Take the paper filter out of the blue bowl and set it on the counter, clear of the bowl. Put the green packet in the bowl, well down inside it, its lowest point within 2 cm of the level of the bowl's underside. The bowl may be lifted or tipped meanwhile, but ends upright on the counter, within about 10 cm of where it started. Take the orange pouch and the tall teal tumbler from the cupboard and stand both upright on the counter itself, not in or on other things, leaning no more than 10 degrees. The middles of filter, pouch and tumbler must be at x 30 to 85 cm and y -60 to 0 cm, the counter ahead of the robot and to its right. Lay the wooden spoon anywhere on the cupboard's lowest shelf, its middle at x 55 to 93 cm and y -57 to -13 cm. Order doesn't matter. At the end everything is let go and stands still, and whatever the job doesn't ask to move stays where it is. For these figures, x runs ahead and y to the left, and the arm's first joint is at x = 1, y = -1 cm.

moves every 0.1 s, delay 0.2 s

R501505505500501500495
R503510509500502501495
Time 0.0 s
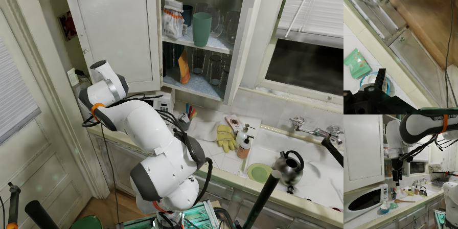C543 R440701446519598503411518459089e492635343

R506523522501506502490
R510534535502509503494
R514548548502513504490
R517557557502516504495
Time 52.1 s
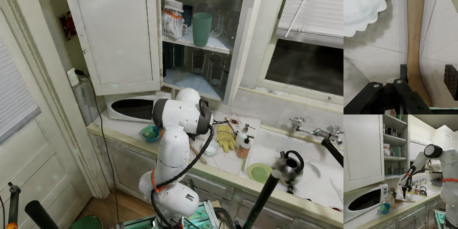C543 R525784490505600501416505446046e504642402

R504540508
R502529509
R501521511
R501513512
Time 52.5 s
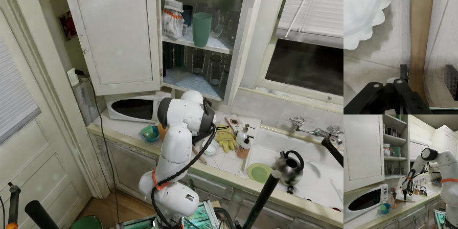C543 R526795488504600501416504445046e508646407

R502509512
R502507512
R502507511
R502508510502500499460
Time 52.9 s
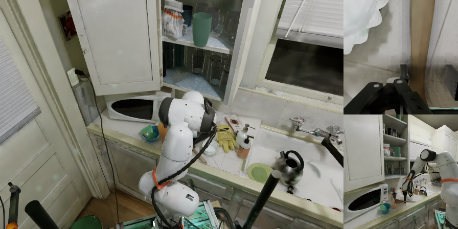C543 R526797488504600501416504445046e509648409

R502508510502500499460
R501508508501500500460
R500506506501500500466
R500504503501501500475
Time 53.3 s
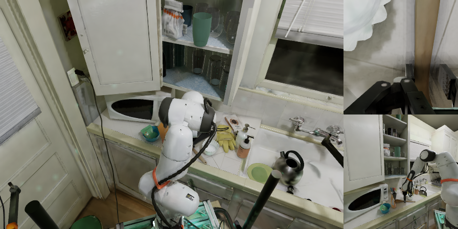C543 R526798490505600503417505445030e509648410

R500503501500501500475
R499503499500500500475
R499503498
R499503498
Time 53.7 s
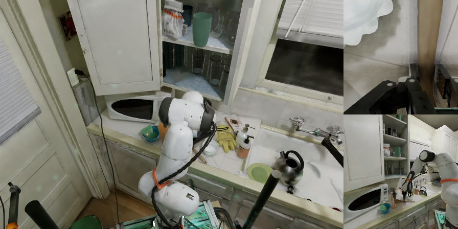C543 R527798491505600504416506446025e509649411

R499503498
R499503498
R499503498
R499503498
R499503498
R499503498
R500496497
R501490496
R503472492
R505453489
R507436485
R506424480
R503431477
R500443477
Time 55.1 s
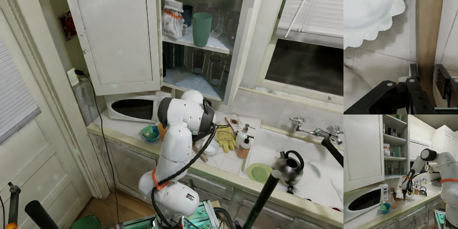C543 R529790492506600504416507447025e507646407

R497463479
R495478482
R494487483498499502490
R494491485498499503490
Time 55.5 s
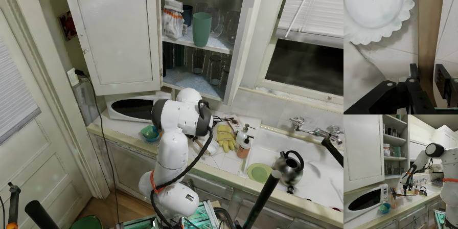C543 R531777490507600505416509447025e503640398

R495491486498499503490
R495490487498498502490
R497490489
R498491491
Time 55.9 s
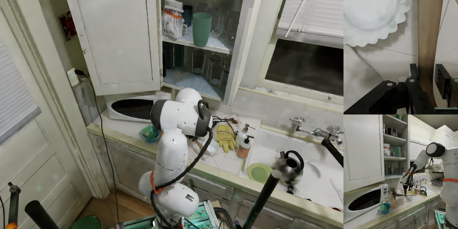C543 R530776489506600504416507447025e503639396

R498494494
R499498497
hold
R500502502
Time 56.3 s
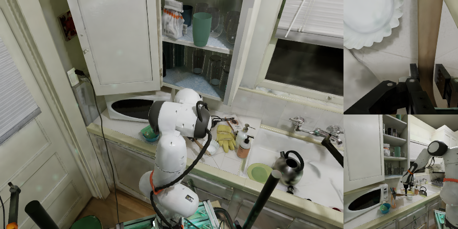C543 R529773486505600503416506445025e501638393

R501502503
R501502503
R501502503
R501502503
R501502503
R501502503
R501502503
R501502503
R501501504
R501500503
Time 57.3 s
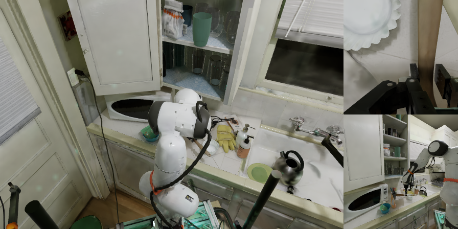C543 R529774485505600503417506445025e501638393

R501500503
hold
hold
hold
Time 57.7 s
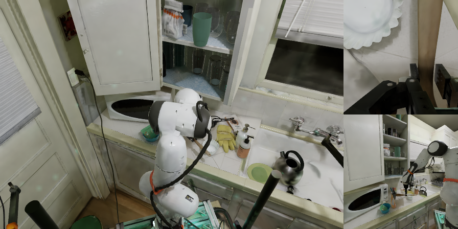C543 R529774486505600503416506445025e501638393

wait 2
R500493500
R500485500501499499490
R499465500503497497490
R497447499504495496490
R494425497505493494490
R490410495506492493490
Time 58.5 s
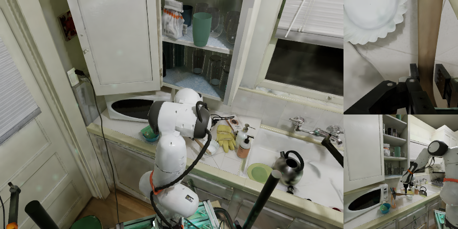C543 R530771488506600505417508445025e500637392

R485403498507490492490
R482402501508489491490
R477406508509488490490
R475411514509487489490
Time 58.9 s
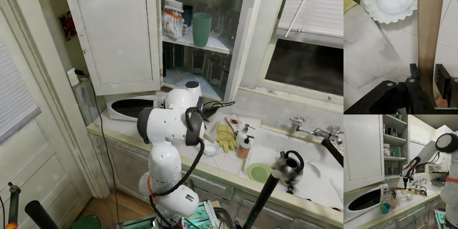C543 R530747491513598513423518439025e492634379

R473415519509486488490
R475417523509485487490
R481425528509486487490
R487432533508487488490
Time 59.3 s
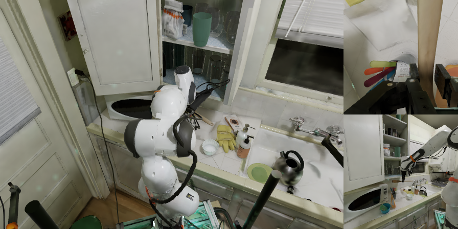C543 R521717499521593529435536433025e485632366

R499450541505490490490
R508465550503493492490
R519484560500496495490
R526498569498497497490
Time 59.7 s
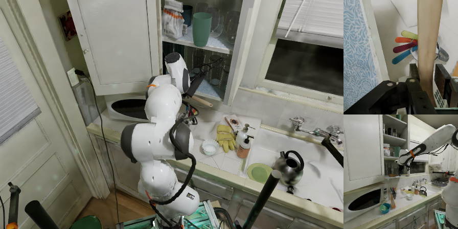C543 R518699508526588540446548431025e484633365

R528509568497499499490
R528515565
R522516551
R515515538
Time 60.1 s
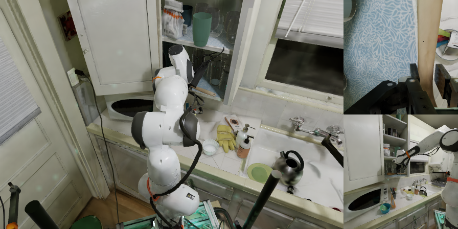C543 R525698525528587542450550429025e490634379

R509510523
R504506513
R502501506
R500498502
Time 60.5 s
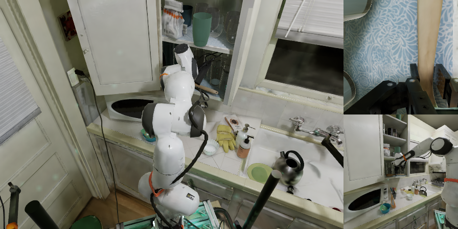C543 R529703536526588540450548428025e496637391

R500497501
R500497500
R499498500
hold
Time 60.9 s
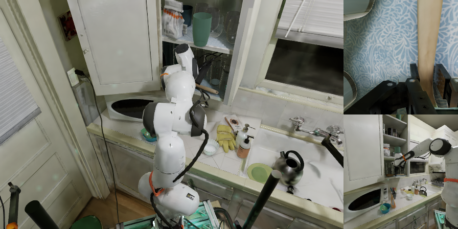C543 R530704537526587541450548428025e497637392

hold
hold
hold
hold
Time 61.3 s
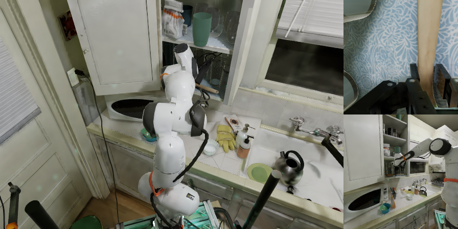C543 R530703536528587540450549428025e497637392

hold
hold
hold
hold
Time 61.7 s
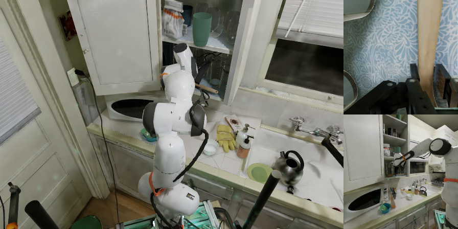C543 R530703537528587540450549429025e497637393

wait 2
R500499500500500500515
R500499500500500500515
R500500500500500500515
R500500500500500500509
hold
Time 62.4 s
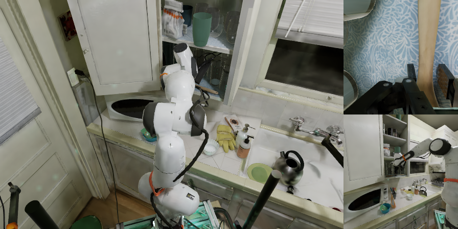C543 R530703537528587540450549429035e497637393

hold
hold
hold
hold
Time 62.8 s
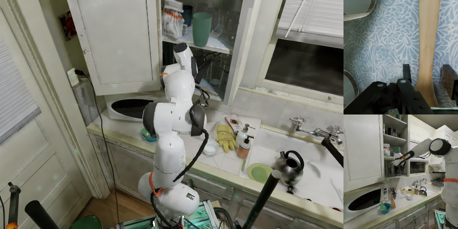C543 R530703537528587540450549429040e496637392

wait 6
R499499496
R498498493
R493496482
R488494471
R480492452
R474492436
R473483426505504505515
R475476422508507509515
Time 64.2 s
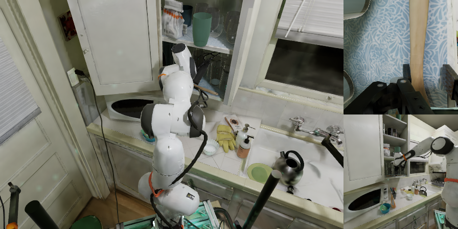C543 R526702531529587539450549428040e493635385

R485456428516514515524
R494441435522519520516
R501427444528524525523
R505420451531527529518
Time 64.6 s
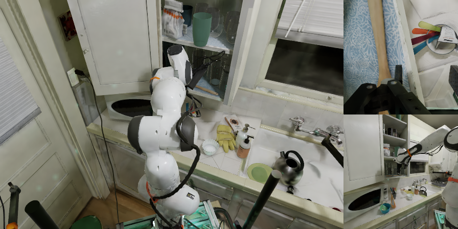C543 R520693515524587543440548436058e486633369

R506417456533528531519
R506416459534529531511
R506419468532527530510
R506421476530526529500
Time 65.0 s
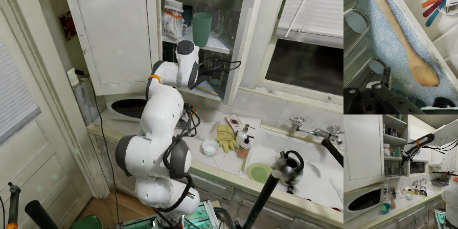C543 R522667503516577562415542470083e480634349

R508426494527523526500
R511429510524521523500
R513435523519517518500
R514440532516514515500
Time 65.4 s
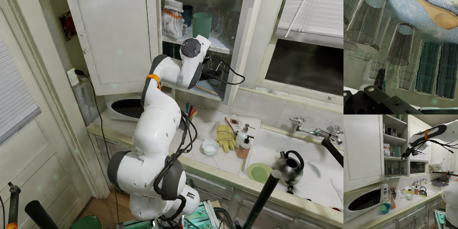C543 R523643496515561578402521503089e477638339

R512454532512510511500
R511465529509508509500
R509479521506505506500
R508486514505503504500
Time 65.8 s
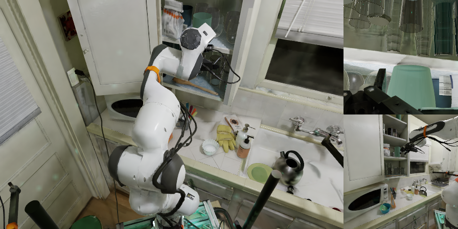C543 R525626503518551584402504519089e477636344

R506491508504502502500
R505493505504501501500
R504494503503501501500
R504495503503501500500
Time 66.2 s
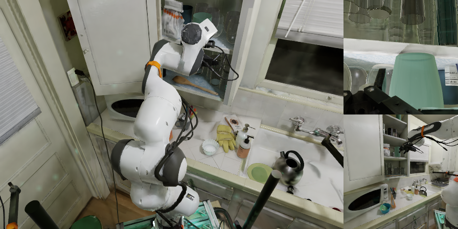C543 R526624505518551584402501520089e478635347

R504496503
R503498502
R502500502
R501500501
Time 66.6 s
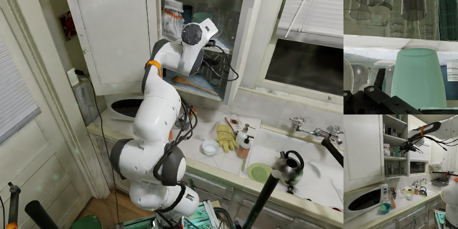C543 R527622506519549585402500522089e477635348

hold
hold
hold
R500500503
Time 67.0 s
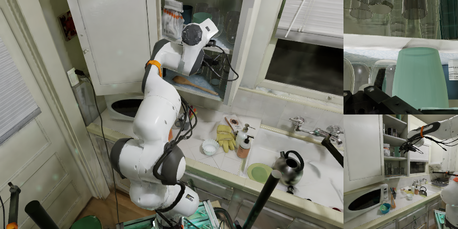C543 R527622506519548585402500522089e477635348

R501501506
R502502516
R504503524
R506503533
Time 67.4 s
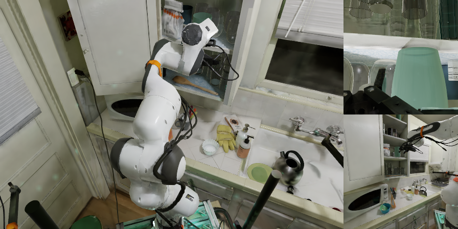C543 R527623507519548585402501521089e478635350

R508504539
R509504541
R509503541
R509502536
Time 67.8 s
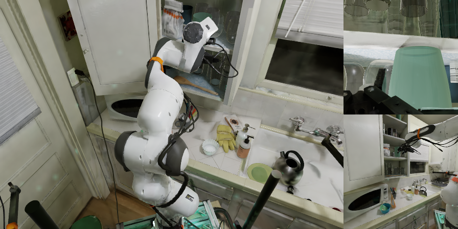C543 R529624516518548586402500520089e481633356

R508501532
R506500524
R504499518
R502498510
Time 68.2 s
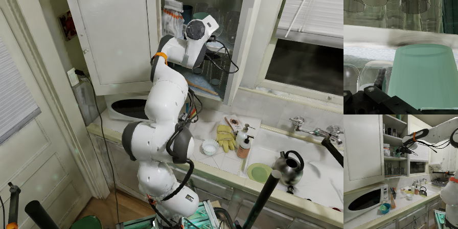C543 R531626525517548586402501519089e484633364

R501498505
R501498502
hold
R500499501499502500460
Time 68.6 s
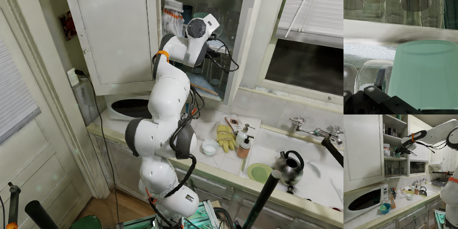C543 R531626528517548586402501519089e486632367

R500500501499502500460
R499500501499502501460
R499501500499501501460
R499501500500500501460
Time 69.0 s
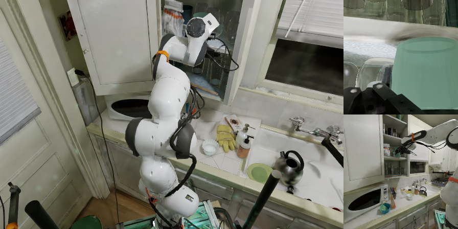C543 R532625529518548586402501520074e486632367

R499501499500500500460
R499501499499500500460
hold
hold
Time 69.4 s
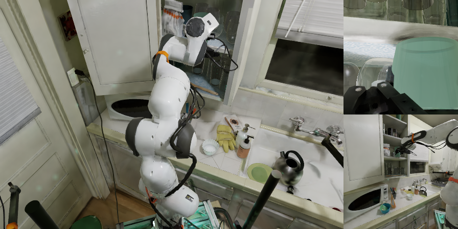C543 R532625529519548586402501521071e486632367

hold
hold
hold
hold
hold
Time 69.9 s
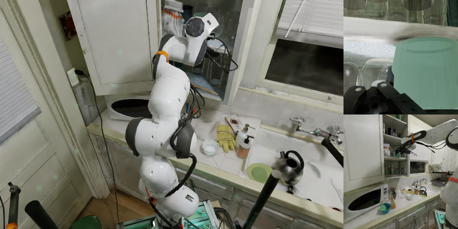C543 R532625529519548585402501521071e486632367

hold
R500498500
R500496500
R498491494
R497486488
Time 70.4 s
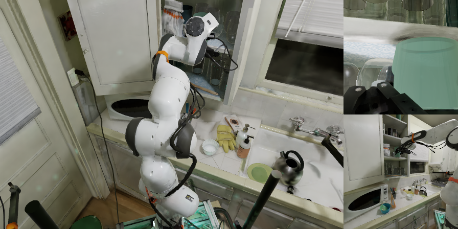C543 R531625528519549585402501521071e486632367

R492484472
R487483455
R483487442
R480494433
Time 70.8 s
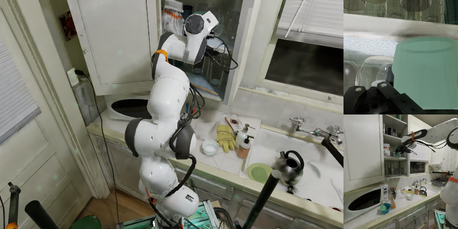C543 R530622525519550585402501521071e484633364

R482501440
R486505451
R491507467
R496507481
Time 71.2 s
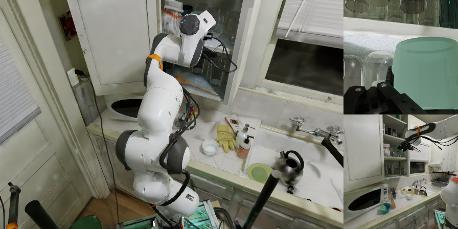C543 R525619510520550584402502522071e479634353

R498506490
R499505494502499502490
R499503496502499502490
R499501495503498501490
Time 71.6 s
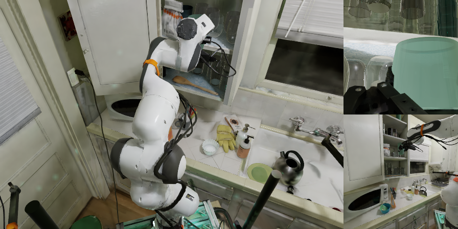C543 R524620506520550584403502522071e477635348

R499499496503499500490
R499498497502499499490
R499498498
hold
